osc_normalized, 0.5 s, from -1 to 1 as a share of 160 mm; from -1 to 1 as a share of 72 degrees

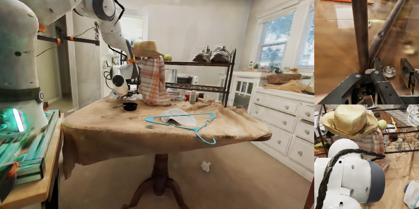R 516 510 24, 37 82 -44, 91 -42 -3, 27. Camera 174 -644 256, 48 85 -24, 88 -48 6

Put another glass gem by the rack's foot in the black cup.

[-0.002, -0.002, 0.002, 0.000, 0.000, 0.000, 0.36]
